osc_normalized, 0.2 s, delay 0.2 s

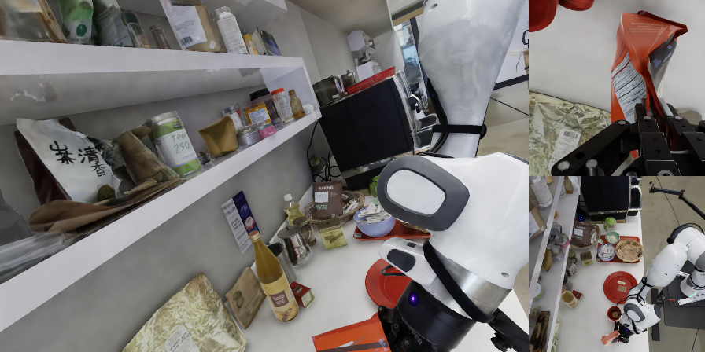R 519 371 141, 61 31 -73, -53 84 -9, 10. Camera 391 630 548, 57 -80 -21, -80 -48 -36

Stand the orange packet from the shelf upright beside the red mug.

[-0.001, 0.003, -0.045, -0.003, 0.009, 0.005, 1.00]
